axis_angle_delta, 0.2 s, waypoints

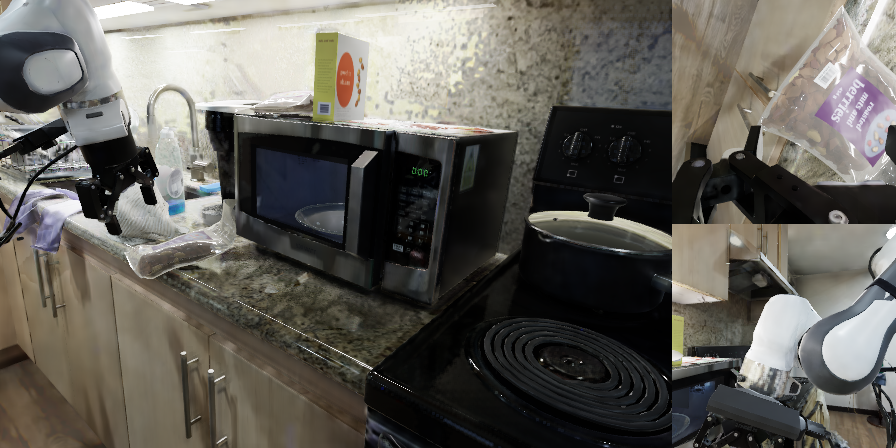R 545 295 119, 26 17 -95, 80 51 31, 88. Camera 333 -433 336, 65 70 -29, 74 -67 5

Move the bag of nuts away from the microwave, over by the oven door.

position: -0.1 0.5 -0.9; rotation: 0.44 -0.90 -0.01 3.5
